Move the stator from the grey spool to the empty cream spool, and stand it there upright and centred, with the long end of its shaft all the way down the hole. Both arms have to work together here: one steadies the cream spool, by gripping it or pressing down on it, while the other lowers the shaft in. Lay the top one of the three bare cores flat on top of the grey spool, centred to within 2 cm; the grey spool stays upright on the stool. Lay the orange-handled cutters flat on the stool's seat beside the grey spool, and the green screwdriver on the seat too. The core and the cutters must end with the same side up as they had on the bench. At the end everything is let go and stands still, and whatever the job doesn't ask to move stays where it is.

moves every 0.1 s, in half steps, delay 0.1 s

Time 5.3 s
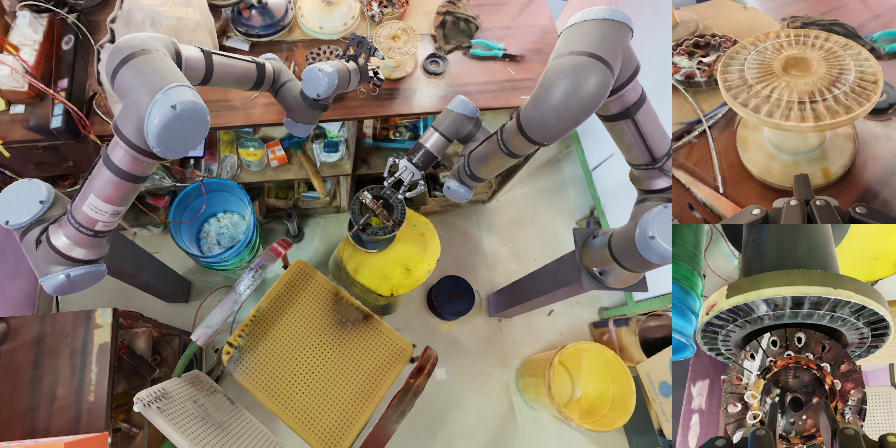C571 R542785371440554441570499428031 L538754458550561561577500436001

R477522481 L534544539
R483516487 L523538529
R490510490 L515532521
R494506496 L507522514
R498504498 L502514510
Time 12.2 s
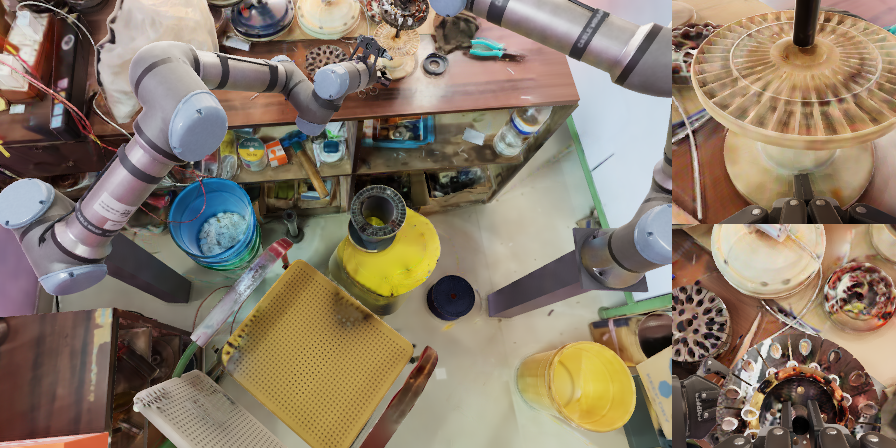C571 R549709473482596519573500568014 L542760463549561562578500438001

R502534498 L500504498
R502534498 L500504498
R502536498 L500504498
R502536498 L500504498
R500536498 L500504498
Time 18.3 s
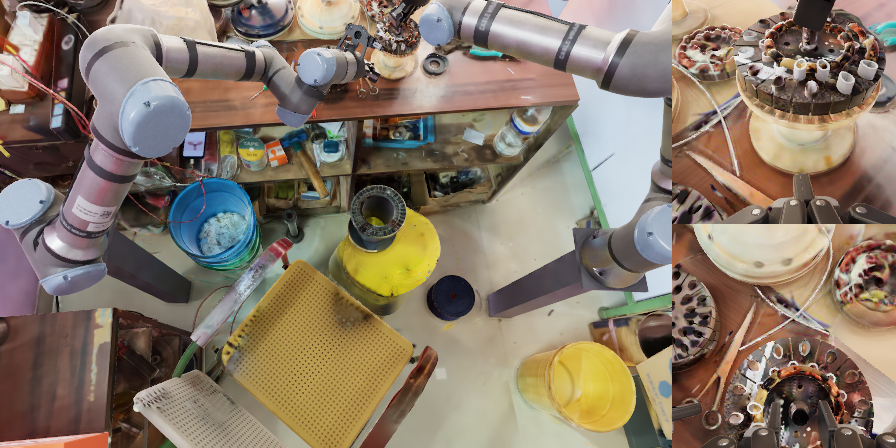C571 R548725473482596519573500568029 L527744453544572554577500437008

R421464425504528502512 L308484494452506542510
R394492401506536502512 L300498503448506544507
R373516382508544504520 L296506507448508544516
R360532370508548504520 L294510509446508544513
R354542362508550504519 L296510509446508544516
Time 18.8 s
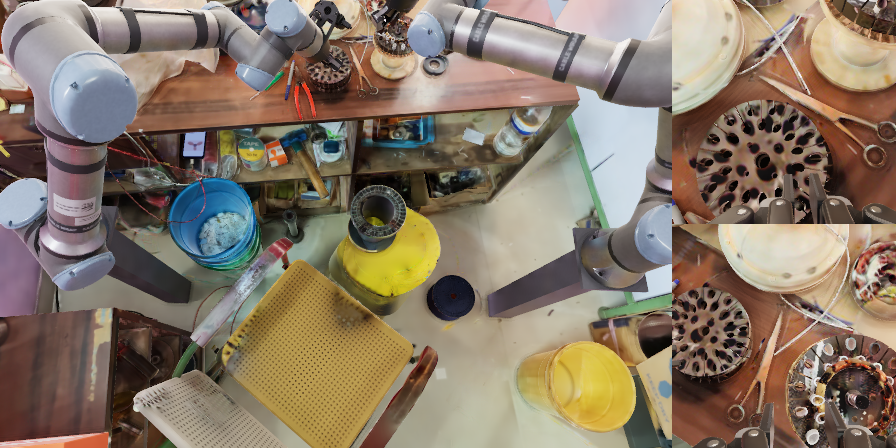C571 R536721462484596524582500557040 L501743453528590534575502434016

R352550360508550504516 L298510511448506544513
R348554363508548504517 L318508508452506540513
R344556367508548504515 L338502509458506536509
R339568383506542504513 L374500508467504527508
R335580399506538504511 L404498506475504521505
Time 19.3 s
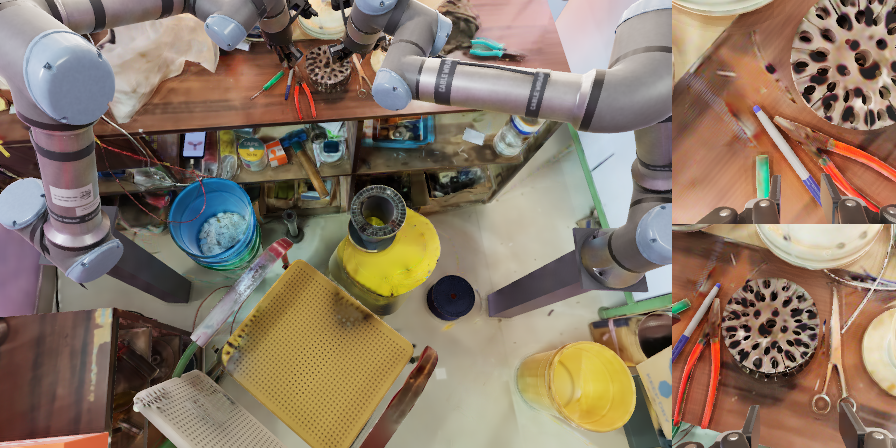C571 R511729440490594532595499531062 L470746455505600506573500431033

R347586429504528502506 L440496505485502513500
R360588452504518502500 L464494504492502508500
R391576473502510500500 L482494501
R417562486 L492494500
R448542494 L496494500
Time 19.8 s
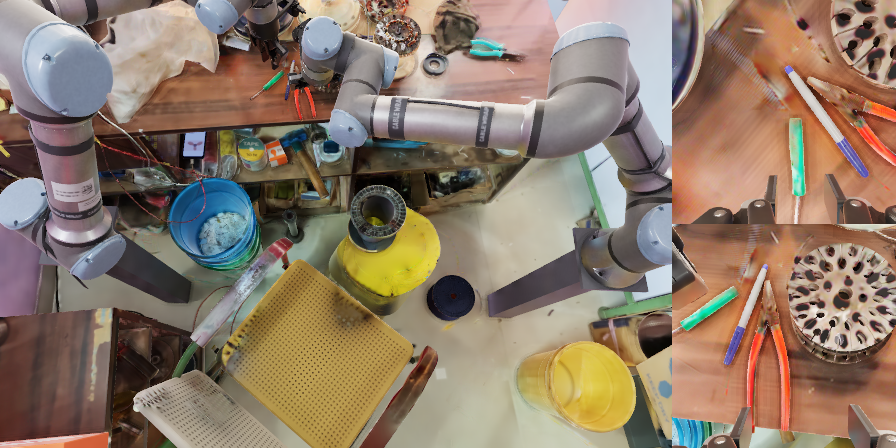C571 R491741432493593535598500520068 L463746455499600499572500431036

R468526497 L500494502
R484514499 L500494502
R492506500 L502494502
R496504500 L502496500
hold
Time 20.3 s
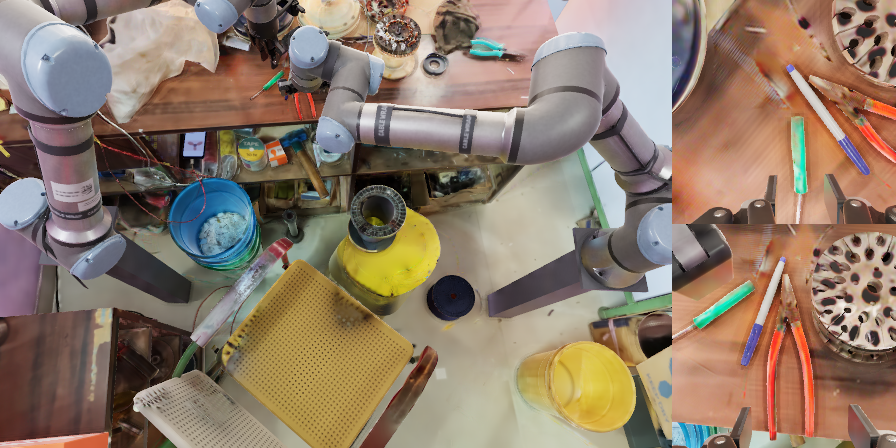C571 R487744431493593535598500520068 L462746456499600500572501430036

hold
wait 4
R498518500 L498520496498498500500
R496536500 L498538494498496500500
R494564502 L496568490498492500500
R492588502 L493594486498490500500
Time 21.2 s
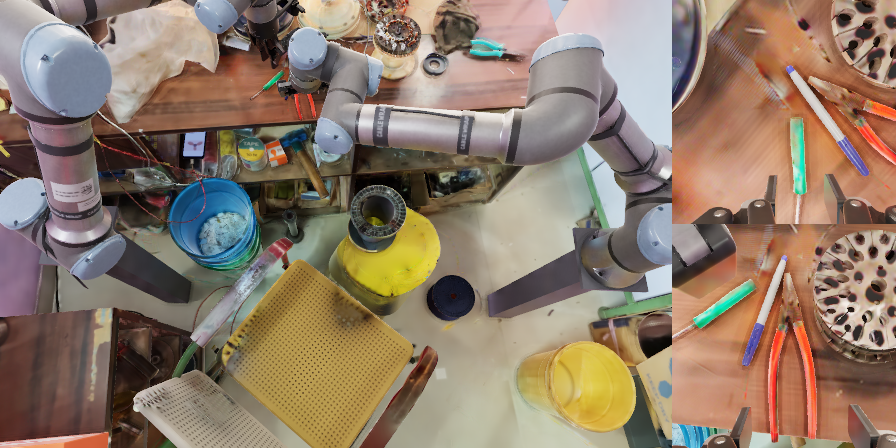C571 R487746431493593535598500520068 L463747455499600500572500431036

R494596502 L493600488500492500500
R494596502 L494600490500494500500
R498580500 L496584494
R500564500 L496568496
R500544500 L498548496
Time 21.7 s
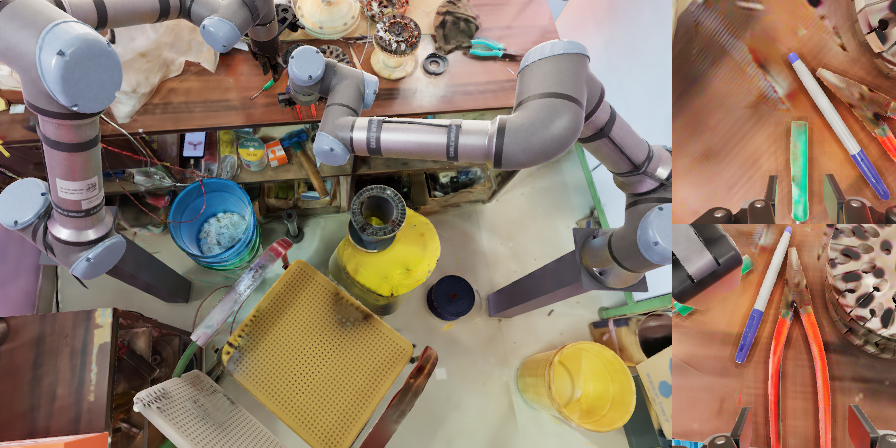C571 R485760432493593535598500520068 L462760454500600500575500434036

R500528500 L498532498
R500516500 L498520498
R500508500 L498512498
R502504500 L498508498
L498506498
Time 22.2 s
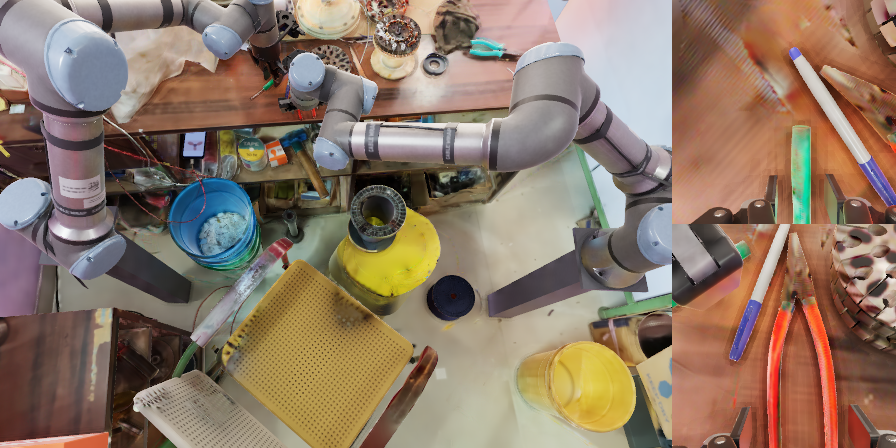C571 R485763432493593535598500520068 L462764454500600500575500434036

L498506498
L498504498
hold
hold
hold
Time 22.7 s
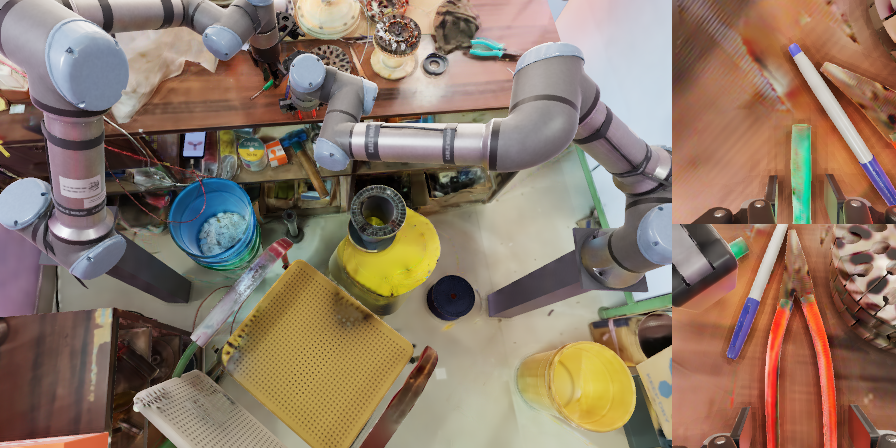C571 R486764432493593535598499520068 L462764454499600499575500434036

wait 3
R498498500500500500460 L500498502500500500465
R498498500500500500460 L500498502500500500465
R500498500500500500460 L500498502500500500465
hold
R500500500500500500460 L500498502500500500474
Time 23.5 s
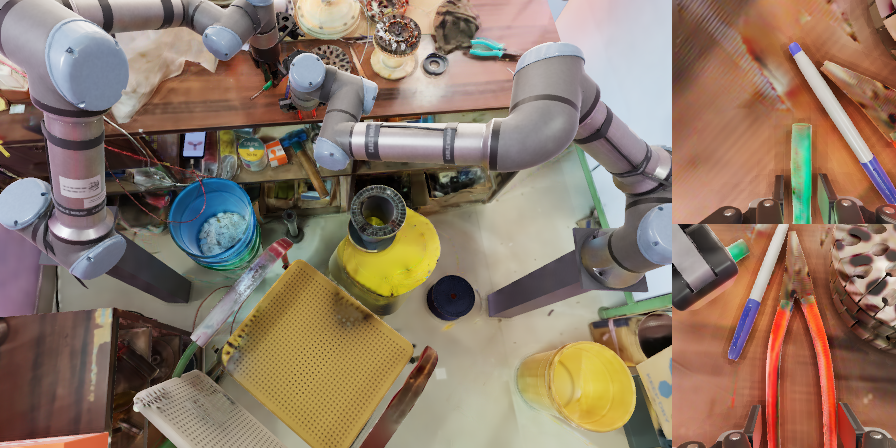C571 R486763432493593535598499520051 L461764454499600499575500434020

R500500500500500500460 L500498500500500500488
R502484496500500500460 L500498500500500500488
R504468492500500500460 L500498500500500500488
R509434480 L502482496
R515406469 L504466492
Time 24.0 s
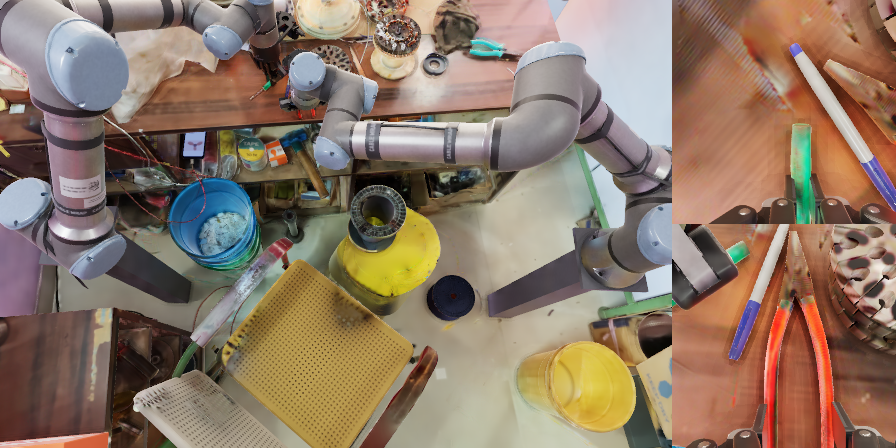C571 R486761431493593535598500520046 L461764454499600499575500434013

R538398448 L509430480
R559396429 L515400469
R596422400 L529388441502510500490
R627450376 L544388416504520500490
R650476359 L569414377506536500490
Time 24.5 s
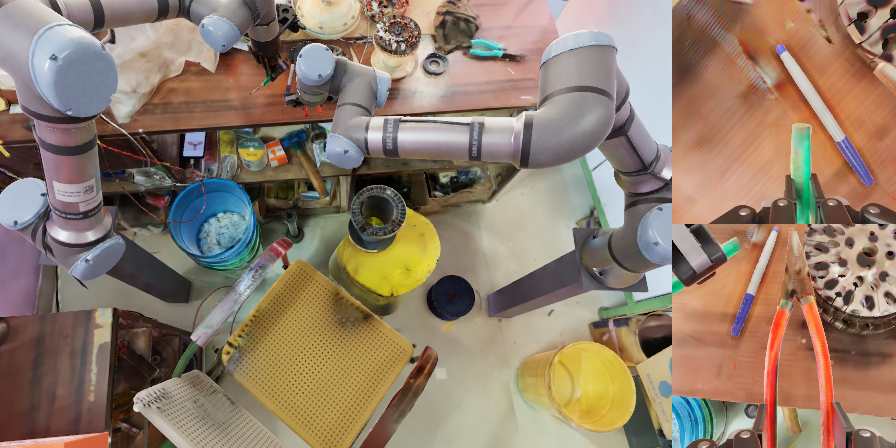C571 R492747423493593535598499520046 L463754450499600499574500433013

R667494348 L589444344508552500490
R677504344 L606470317508562500490
R681508342 L615490301508570500490
R683512340 L621498292510574500490
R685512340 L623504288510574500490
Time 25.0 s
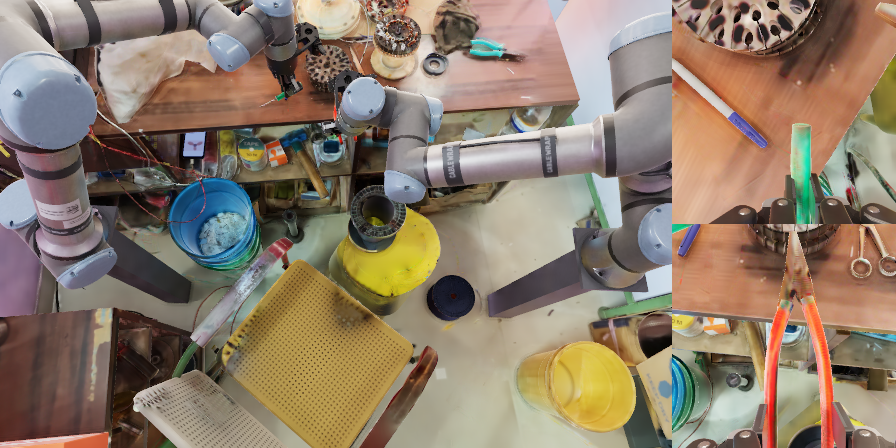C571 R516745400493593535598499520046 L477746427500600503554503416013

R685514340 L625506284510576500490
R685514340 L625508284510576500490
R683520342 L625510282510576500490
R683528342 L625512284510576500490
R677550346 L627512284510576500490
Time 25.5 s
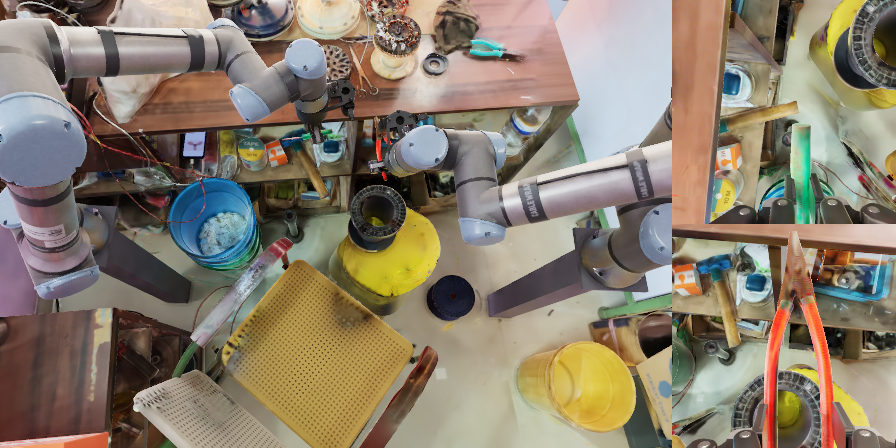C571 R543747375493593535598500520046 L495746396502600508518508402013

R674570350 L627512284510576500490
R654604369 L627516284510578500490
R637632386 L627520284512578499490
R606662413 L623540286512578499490
R579682436 L621558290512578499490
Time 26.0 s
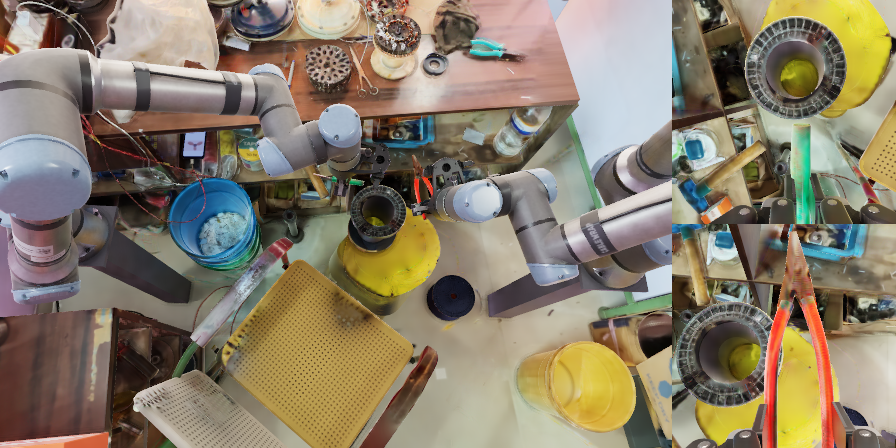C571 R569761352493593535598500520046 L517748361507599512474514404013

R552700462 L610592309510572500490
R533708479 L598622327510568500490
R522714489 L576656365508558500490
R514718495 L557682395506550500490
R510712500 L537702430504538500490
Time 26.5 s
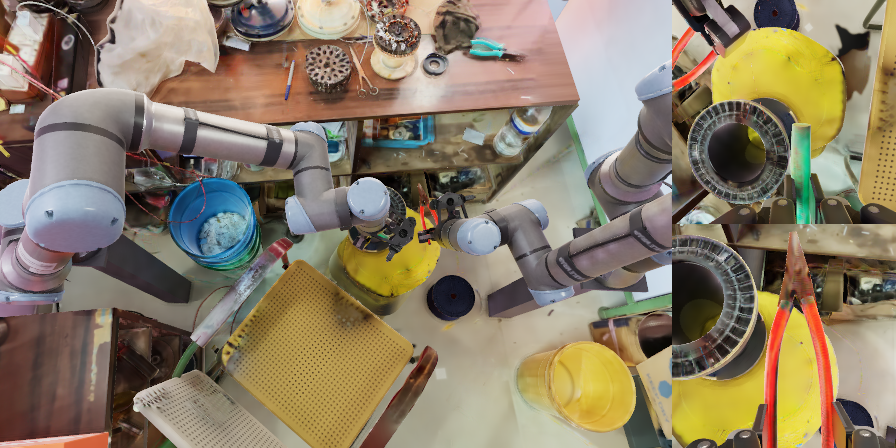C571 R574791347493593535598500520046 L532765335512598514443518420013

R508706502 L520714457504530500490
R502698502 L509720476504524500490
R500690504 L501724486504520500490
R500676504 L496722492502516502490
R500662506 L494716496502514502490
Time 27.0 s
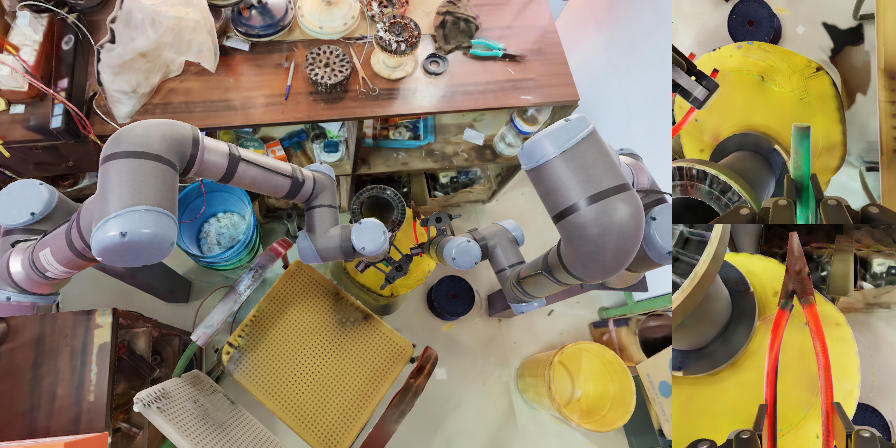C571 R575818347493593535598500520046 L535793331514598514433520429013

R502632504 L496706498500510500490
R502608504 L496698502500506500490
R502584504 L496682502
R502566502 L496668504
R502546502 L496640504
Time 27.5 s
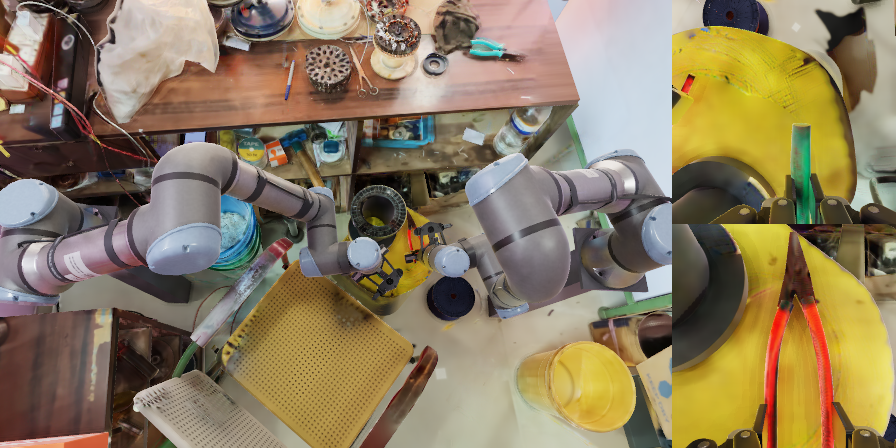C571 R574837348493593535598500520046 L534824331514598514429520432013

R504528502 L498614502
R504516502 L498588502
R504508502 L498570500
R502506502 L498548500
R502504502 L498532498
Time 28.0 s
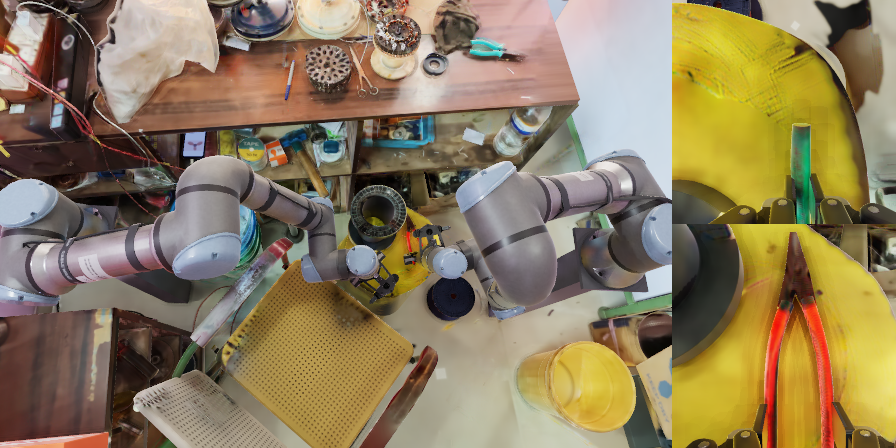C571 R574842348493593535598500520046 L534841331514598514429520432013

L498518498
L498510498
L498506498
hold
hold
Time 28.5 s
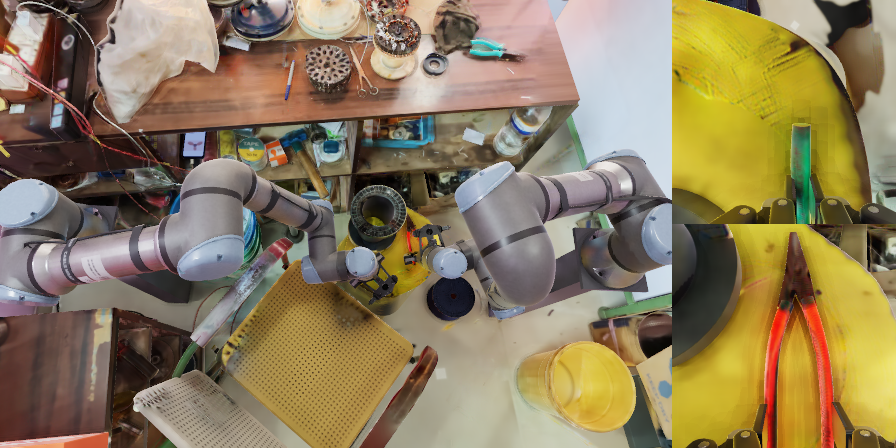C571 R575842348493593535598500520046 L534843331514598514429520432013

hold
hold
hold
R500498498500500500514 L500496500500500500514
R500496498500500500514 L500494500500500500514
R500496498500500500514 L500494500500500500514
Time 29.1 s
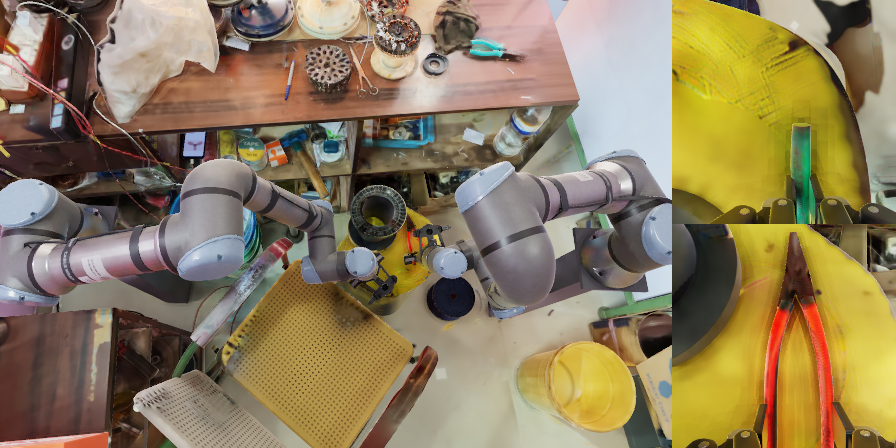C571 R575842348493593535598500520046 L534843331514598514429520432013

R500494498500500500514 L502492500500500500514
R500496500500500500512 L502474500500500500513
L502460500
R502480500 L502424496
R502464500 L502392492
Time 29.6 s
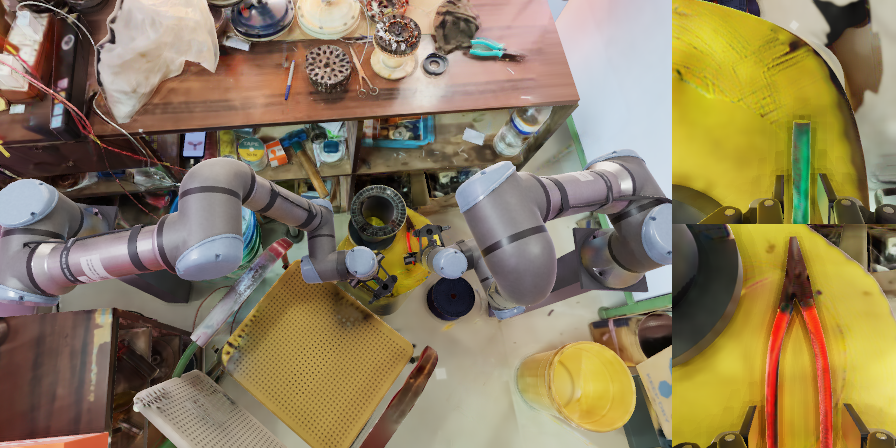C571 R574842348493593535598500520060 L534841331514598514429519432026

R506426498 L501356488
R508394496 L501328486
R512356493 L499302488
R514326491 L500286490
R514302493 L498274502
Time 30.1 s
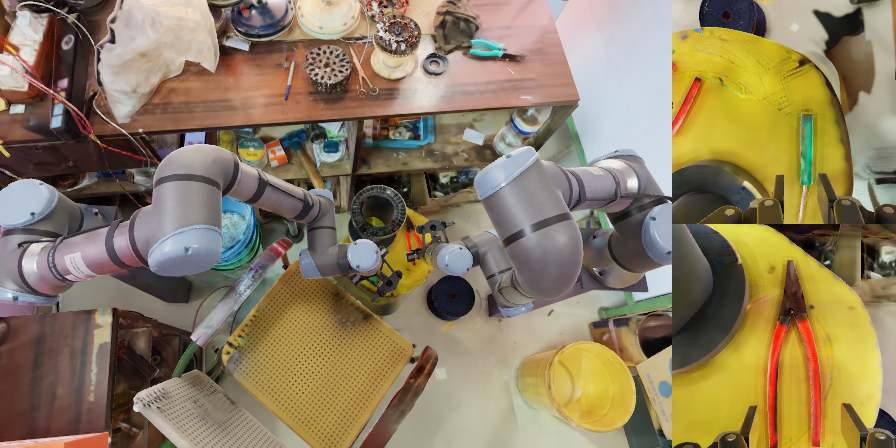C571 R575830347493593535598500520059 L534819329514598513429519432026

R512284495 L495268512500502500500
R506274504500502504500 L490270534500504502500
R500270510500506508500 L484272553498504502500
R491268524503512518500 L481276569498506504500
R484268539503518526500 L477278579496506504500
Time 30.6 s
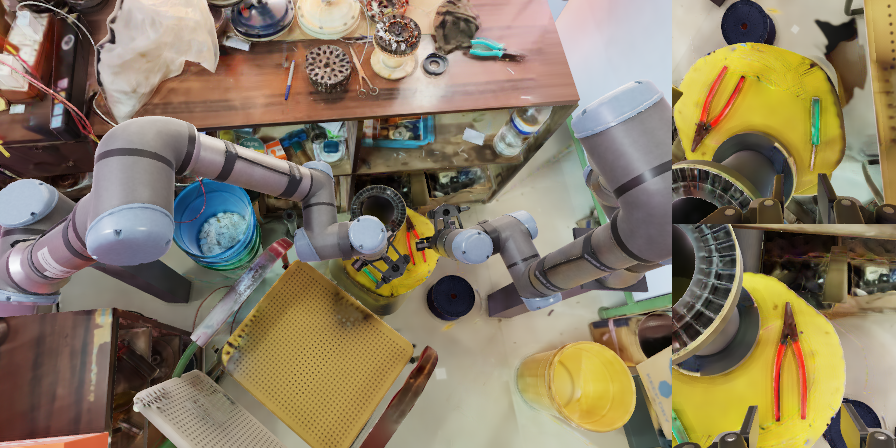C571 R575797347492593535598501519059 L533785332514598513428519433026

R474270551503524532500 L472286597496506506500
R469270559504528538500 L469292609494508506500
R455280578506532544500 L464312636494508506500
R442288593506536548500 L459330656494508506500
R425316621506542554500 L452364680494508506495
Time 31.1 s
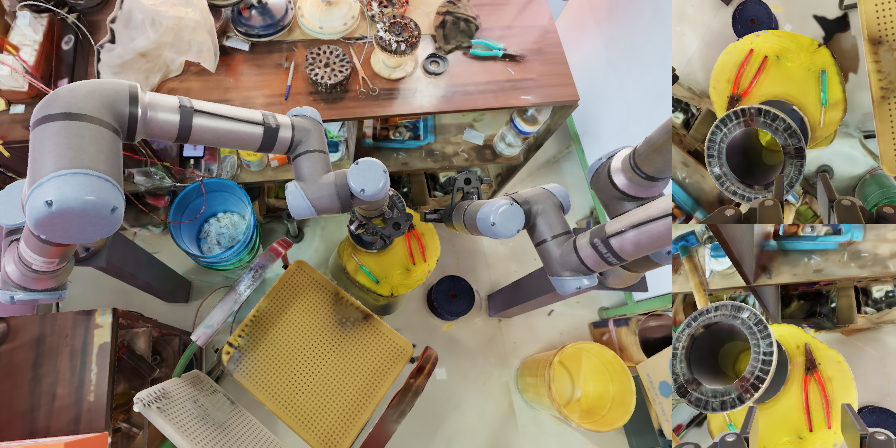C571 R571763354481590538598517507059 L529754347511599510425515435026

R410342644507544558500 L447390697494508506495
R395380667507546562500 L443422711496508506493
R384410683507548564500 L440446719496508504490
R376446694507548562500 L438468725496508504493
R375470702507546562500 L436484729496508504495
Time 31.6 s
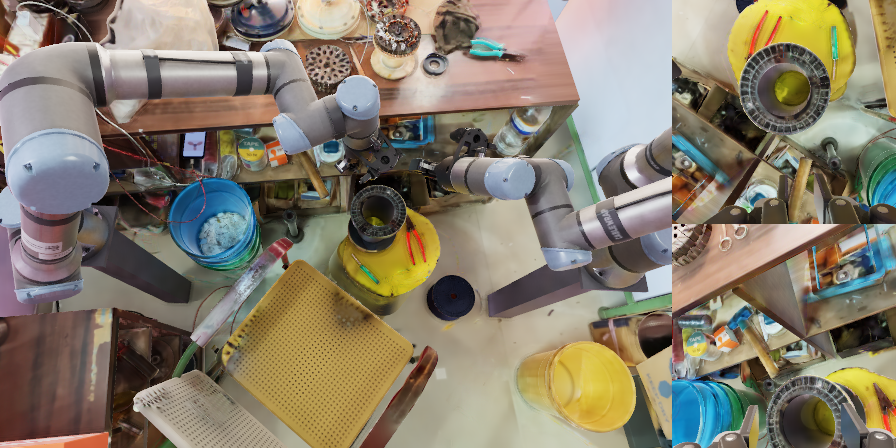C571 R555740378463580548586549485059 L520738379508599507422510438020

R373490706507546560495 L436494731494508504493
R373504708509544560495 L436500731494508506500
R373512708509544558494 L436506731494508506495
R373516708509544558490 L434512731494508506495
R377518704507544558500 L434512731496506506493
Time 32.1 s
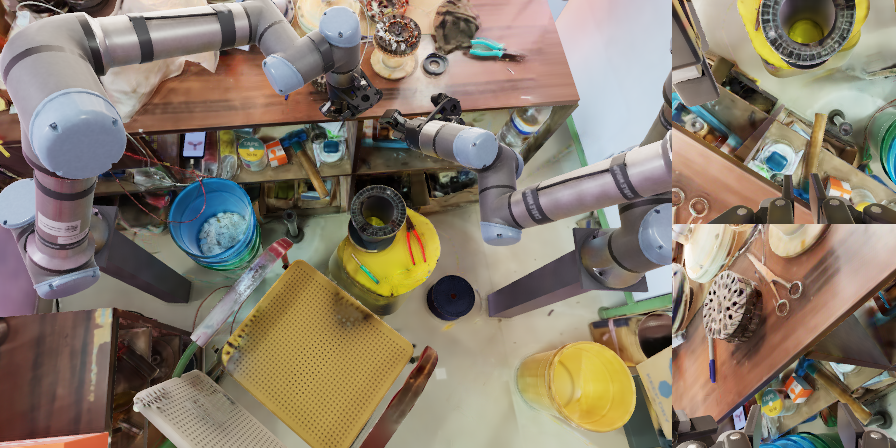C571 R535739409454565561561573470054 L511737414505600504419507441014

R379520700506542556500 L434514731496506506494
R392518681506538550500 L434514731496506506493
R405516660506534546500 L434514731494508506494
R427514625503526534500 L436514727494508506493
R446510594503520526500 L436512723494508506494
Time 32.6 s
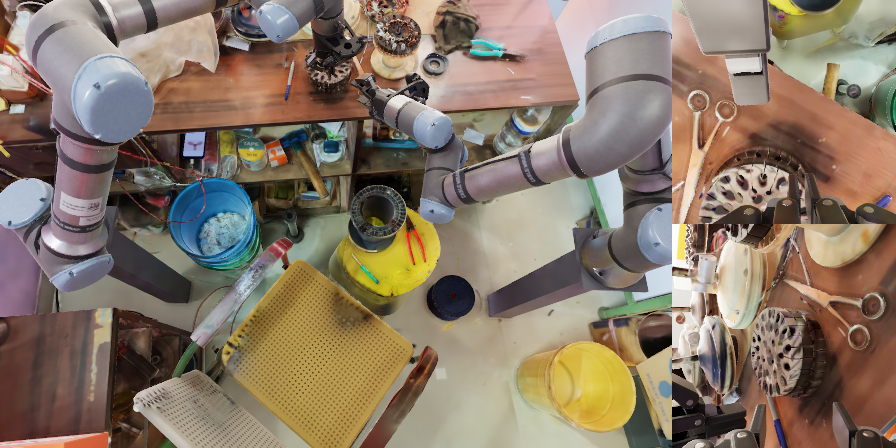C571 R519741434452551571536586463049 L502739445502600502417503444007

R467508562501514516500 L443512701496506506495
R480506537500508510500 L448512678496506504500
R491504520500504506500 L458510638498504504500
R494502510 L469508605
R498502506 L479508569
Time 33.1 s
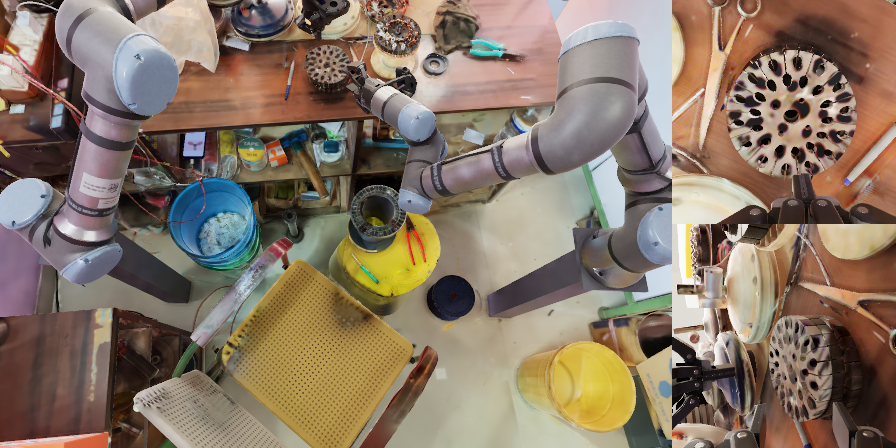C571 R514742443452546575525589461049 L495740473500600500415500447002

L486506543
L491506522
L495504512
L496504508
L498504506
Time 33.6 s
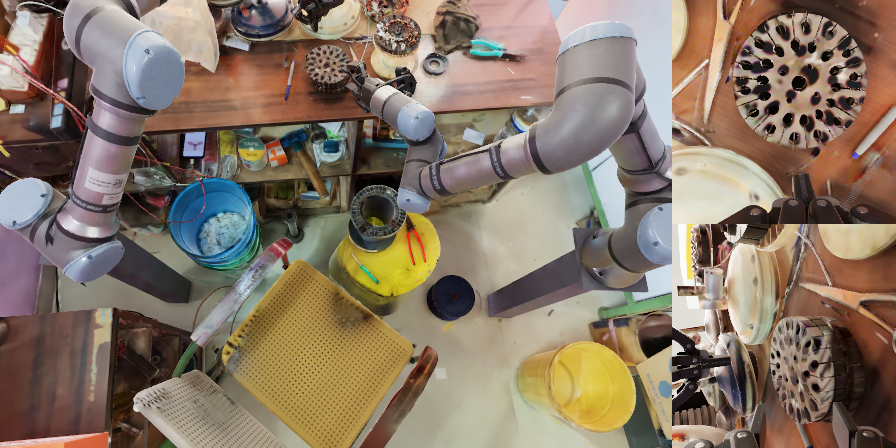C571 R514743444452546575524589461049 L493740479499600500415499447002

L498504504
L498504502
hold
hold
hold
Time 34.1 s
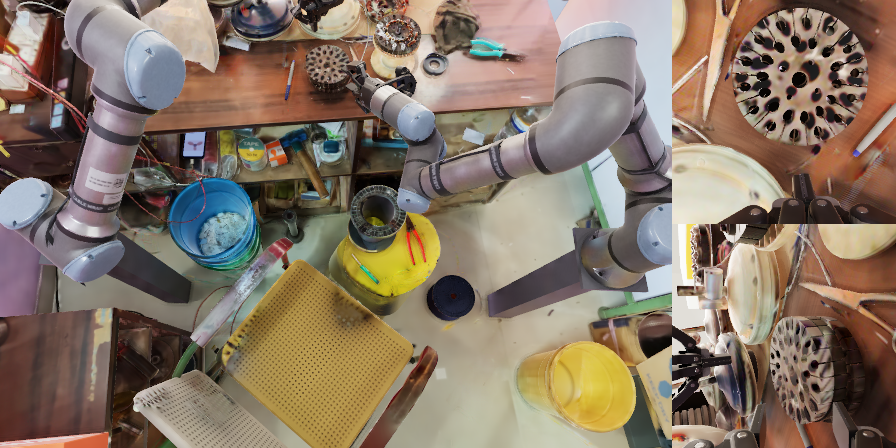C571 R514743444452546575524589461049 L492741480499600500415499447002

hold
R498514504 L498518498
R496526508 L496534498
R493548516 L494554500
R489564525 L492570500
R487564527 L492574500
R487560527 L494570500
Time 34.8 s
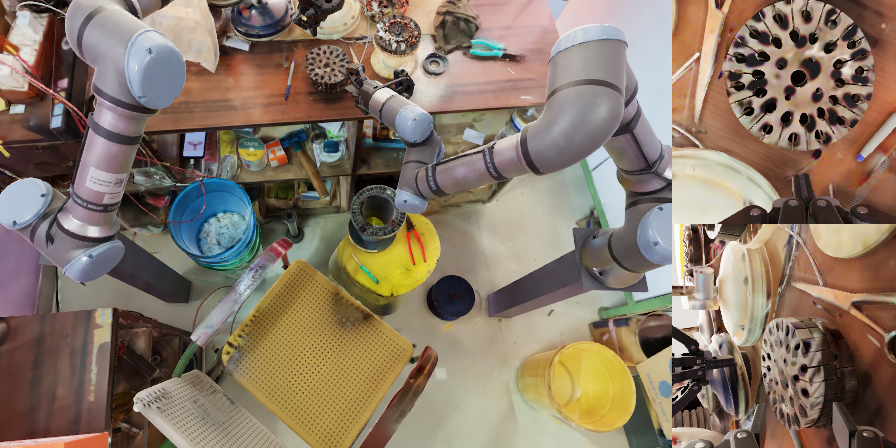C571 R513747445452546575525589461049 L492746480499600500415499447002

R489548523 L496562500
R489540521 L498554500
R493526514 L500538500
R494516510 L500524500
R496510506 L500514500
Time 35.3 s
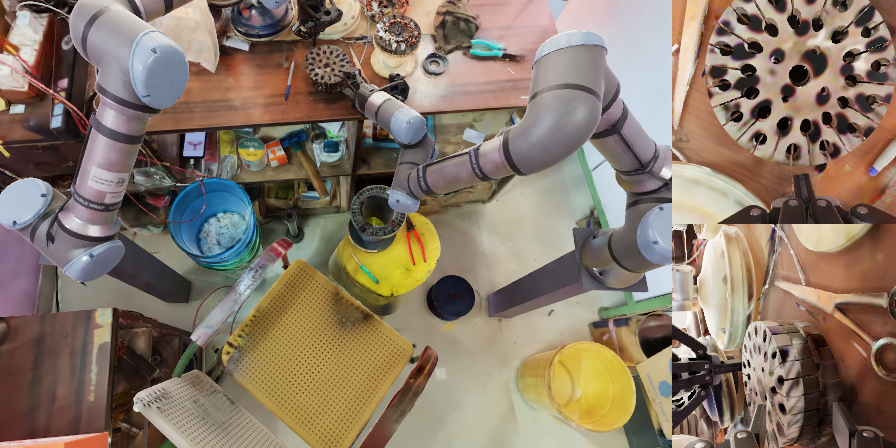C571 R512754448452546575525589461049 L491755480499600500415499447002

R498504504 L500506500
hold
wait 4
L506500490
L511500479
L519500469
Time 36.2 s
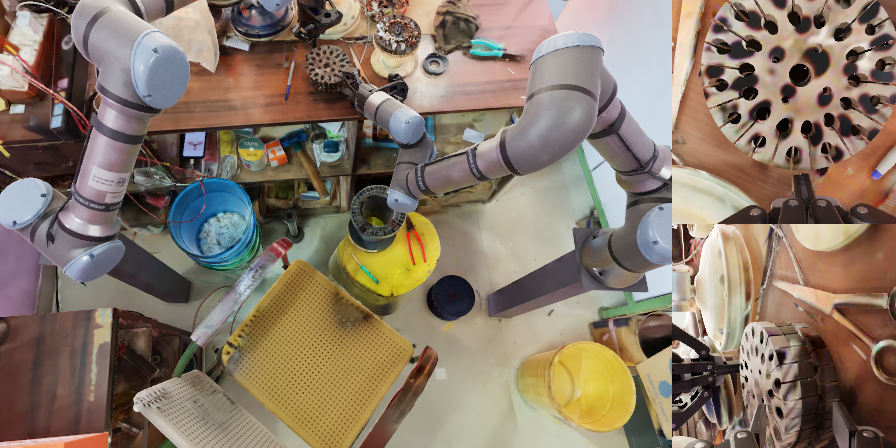C571 R511755449452546575524589461049 L491757480499600500415499447002

L526498461
L528494459
L530492455
L530492455
L532492453
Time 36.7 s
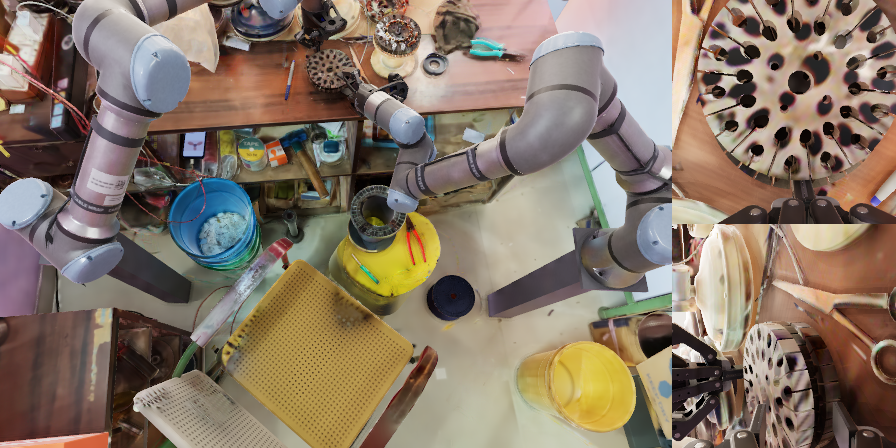C571 R511755449452546575524589461049 L494758474499600499415499447002

L530492457
L528492459
L521492471
L515492479
R500496498 L508480492
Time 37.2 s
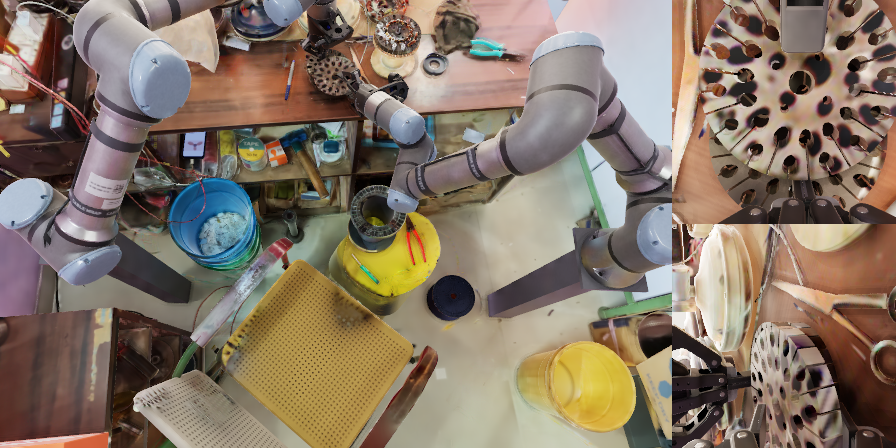C571 R511755449452546575525589461049 L498758469499600500415499447002

R500492498 L504468498
R502480496500500500489 L498448504
R502470496500500500489 L492428510
R502460498500502500479 L478416511500500498514
R500452500500502500479 L462408510500500498510
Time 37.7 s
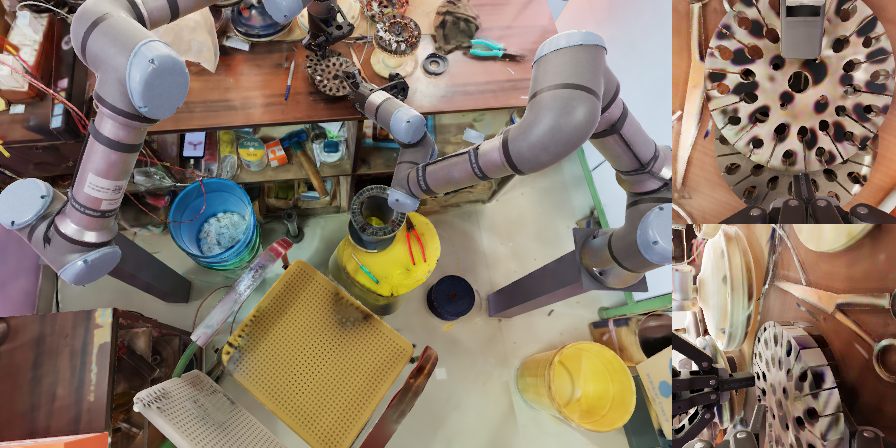C571 R512754448452546575525589461045 L498753468499600499415499447002

R498452502500502500460 L438400501500500498531
R496454504500500500462 L418394494500500500531
R496460506500500500470 L397390485500500500540
R496466508500500502472 L387384481500500500540
R496476506500500500483 L383386479500500500540
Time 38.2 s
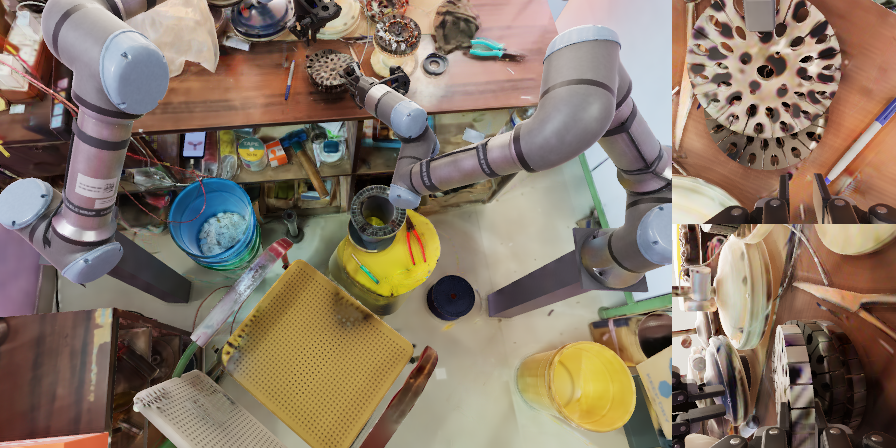C571 R511747449453546575525589461017 L486738468499600499415499447033

R496484506502500500484 L385388479500500500540
R502476498502500500485 L397400481500500500540
R506466492502500500485 L409412484500500500533
R509456488 L431432487502500500531
R511450483 L448448490502500500521
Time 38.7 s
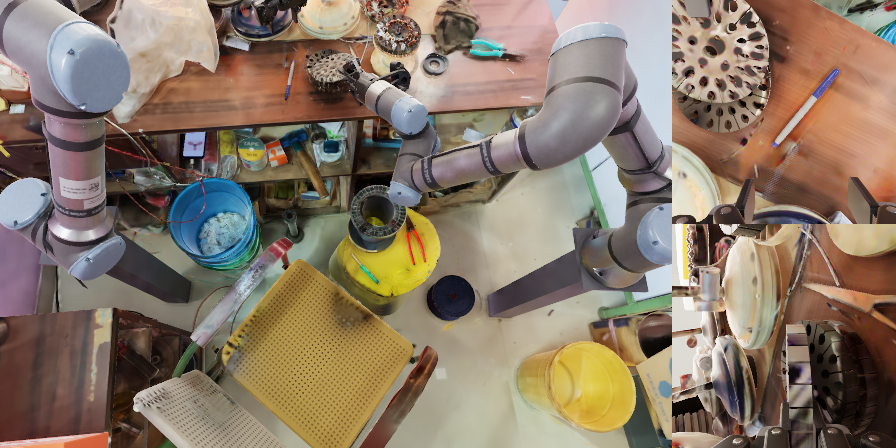C571 R511744449453546575525589461015 L472724466499600499415498447072

R507460486 L466464494502500500511
R506470492 L480476495500500500506
R502482496 L488486497
R502488498 L494490498
R500492500 L498492498
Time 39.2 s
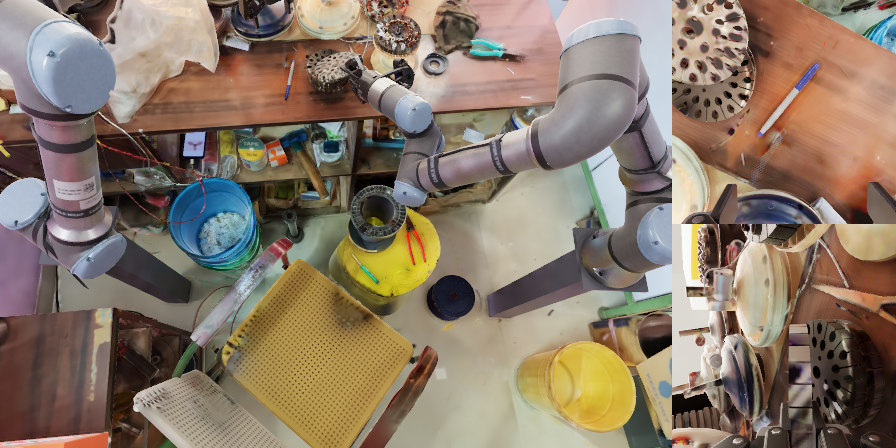C571 R513740447453546575525589461015 L467720465499600499415498447088

R500494500 L498494498
R500494500 L500494498
L500494500
hold
hold
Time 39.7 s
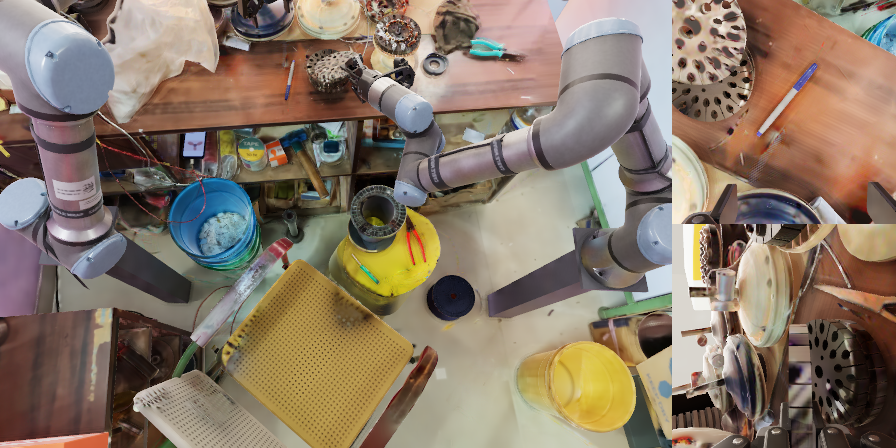C571 R513739447453546575525589462015 L467719465499600499415498447088

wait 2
R505504484498492500490
R513506469498482500490
R525510433498464500490
R538514402500448500490
R552518370500430500490
R563520345500418500490
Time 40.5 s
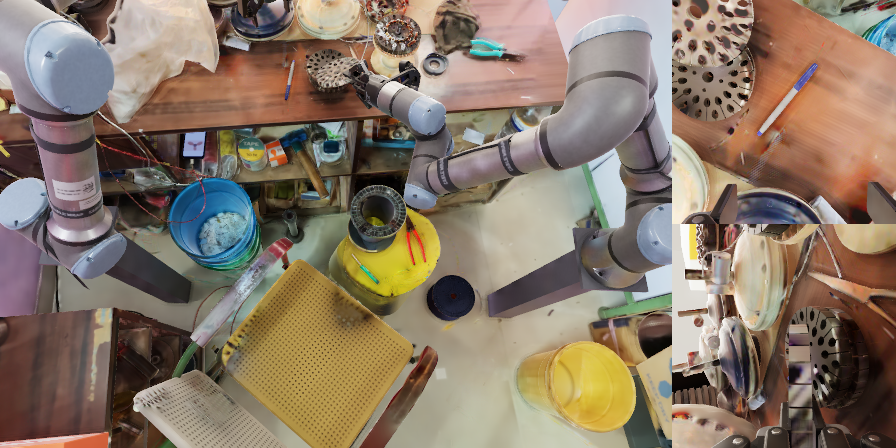C571 R515740440444546569529589464015 L467718465499600499415499447088

R571522329500408500490
R574522319500404502490
R578526312500402502490
R580532310500402502490
R580548310502402502490
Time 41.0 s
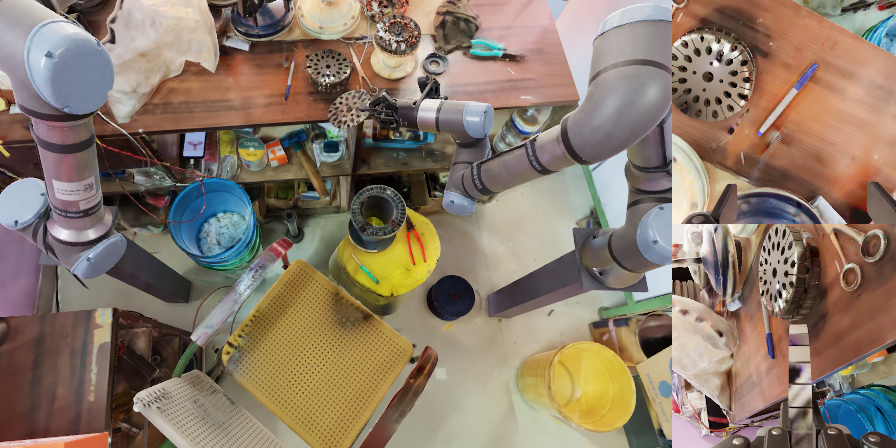C571 R526744412417546531543589483015 L467718465499600499415499447088

R580564310500402502490
R576584324500408502490
R573604337500416500490
R564622359500426500490
R557634375500436500490
